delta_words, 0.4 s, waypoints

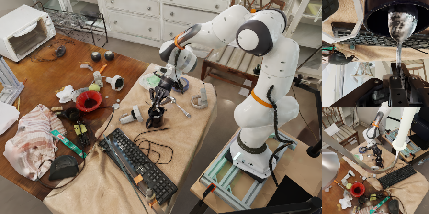R -39 988 769, -48 59 -65, 81 0 -59, 7. Camera 1139, 0 79 62, 100 0 0

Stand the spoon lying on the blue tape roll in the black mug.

R left 1 down 27 away 1 tipaway 1 close 7
